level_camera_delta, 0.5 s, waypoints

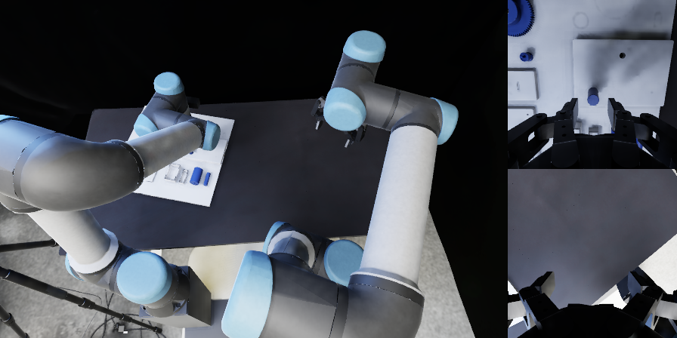R 216 694 503, 0 100 0, 77 0 -64, 85. L -236 919 632, 0 100 0, 98 0 -19, 36. Camera 1007, 0 87 50, 100 0 0

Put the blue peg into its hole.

R500500500500500500501 L501529502500500500501
